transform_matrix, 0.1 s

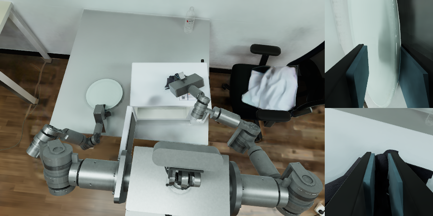R 543 13 56, 68 41 -61, 51 -86 -1, 11. L 431 458 -216, 84 15 -52, -51 -8 -85, 25. Camera -37 54 1063, 37 2 -93, 10 -100 2
right matrix: 0.533 0.507 0.677 0.543 0.304 -0.862 0.406 0.013 0.790 -0.010 -0.614 0.056; gripper: 0.011
left matrix: 0.169 -0.514 0.841 0.431 -0.986 -0.083 0.148 0.458 -0.006 -0.854 -0.521 -0.216; gripper: 0.025

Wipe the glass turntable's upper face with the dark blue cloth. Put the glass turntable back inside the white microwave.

right matrix: 0.536 0.506 0.676 0.543 0.309 -0.863 0.400 0.011 0.786 -0.005 -0.619 0.053; gripper: 0.000
left matrix: 0.168 -0.556 0.814 0.431 -0.986 -0.088 0.144 0.458 -0.009 -0.826 -0.563 -0.214; gripper: 0.000
